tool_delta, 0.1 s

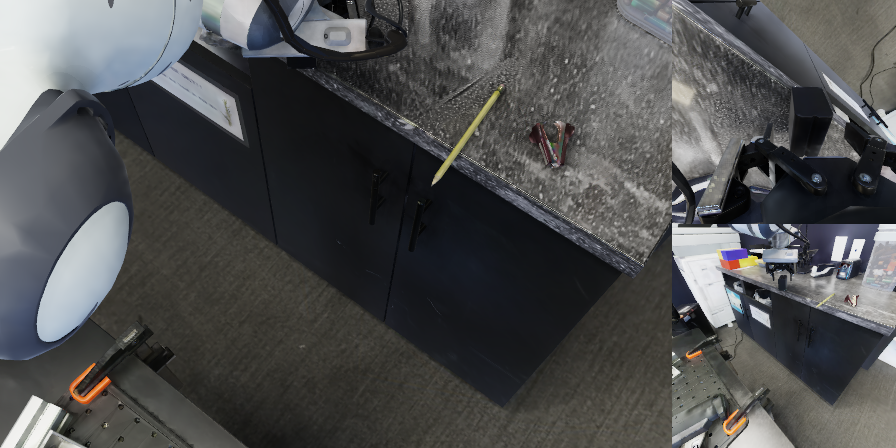R -47 690 657, -1 94 34, -100 -1 -3, 84. Camera 733, 0 88 47, 100 0 0

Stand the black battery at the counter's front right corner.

R500498501501500501500
